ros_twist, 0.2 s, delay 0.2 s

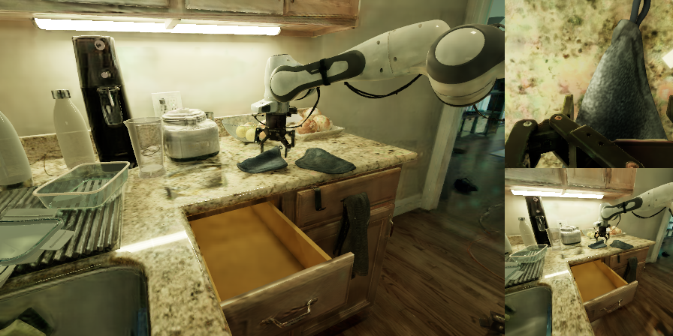R 802 140 12, 5 3 -100, -80 -60 -6, 88. Camera 104 699 314, 78 -51 -36, -56 -83 -3

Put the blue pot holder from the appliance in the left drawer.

twist: {linear: {x: 0.000, y: 0.002, z: -0.002}, angular: {x: 0.00, y: 0.00, z: 0.00}}
gripper: {position: 0.084}
